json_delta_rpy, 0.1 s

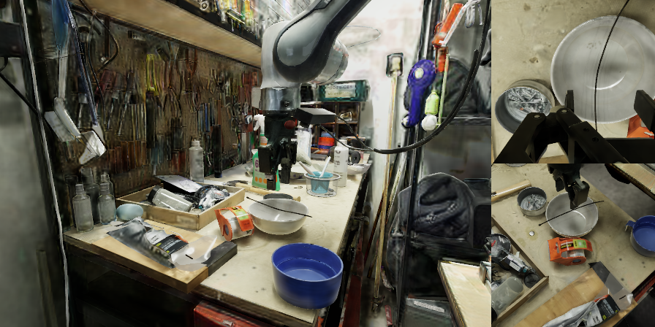R 515 -73 107, 0 0 -100, 16 99 0, 63. Camera 304 495 273, 46 -87 -19, -89 -46 -1

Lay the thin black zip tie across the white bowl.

{"arm": {"position": {"x": 0.2, "y": 0.0, "z": 6.0}, "grip": 1.00}}
